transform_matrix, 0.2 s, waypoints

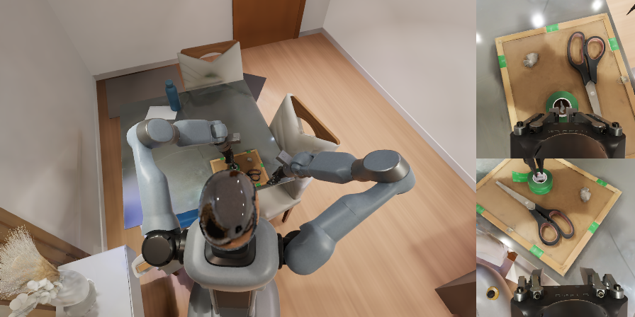R 440 -167 58, 23 36 -91, 84 -54 0, 56. L 516 26 50, 2 -24 -97, -100 -9 0, 12. Camera -192 -31 1198, 55 3 -83, 4 -100 0
right matrix: 0.491 0.840 0.231 0.440 0.761 -0.543 0.356 -0.167 0.424 0.001 -0.906 0.058; gripper: 0.056
left matrix: 0.085 -0.996 0.016 0.516 -0.968 -0.086 -0.237 0.026 0.238 0.005 -0.971 0.050; gripper: 0.012

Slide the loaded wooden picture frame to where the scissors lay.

right matrix: 0.492 0.839 0.232 0.440 0.760 -0.544 0.355 -0.166 0.424 0.002 -0.906 0.058
left matrix: 0.087 -0.996 0.016 0.517 -0.967 -0.088 -0.237 0.027 0.238 0.005 -0.971 0.066
